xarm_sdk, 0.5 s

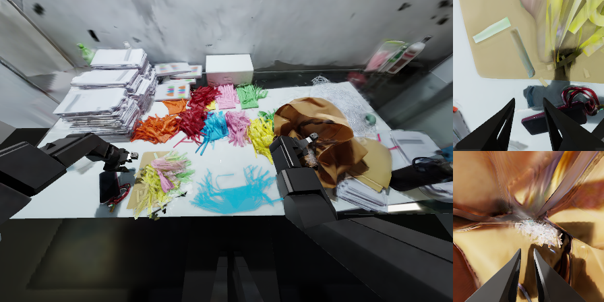R 546 -372 57, 19 -75 -63, -96 -28 5, 21. L 465 525 44, 0 -4 -100, -99 -13 0, 50. Base. Camera 218 27 641, 49 0 -87, 0 -100 0
right.set_servo_cartesian([545.5, -371.5, 56.9, 175.6, -50.6, -70.2])
right.set_gripper_position(179)
left.set_servo_cartesian([464.5, 524.7, 44.5, 179.8, -2.2, -82.5])
left.set_gripper_position(428)
base.move(0.0, 0.0, 0.0)

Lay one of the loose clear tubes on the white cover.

right.set_servo_cartesian([548.8, -398.0, 40.4, 179.4, -56.2, -87.1])
right.set_gripper_position(187)
left.set_servo_cartesian([464.6, 524.7, 44.3, 179.8, -2.2, -82.5])
left.set_gripper_position(424)
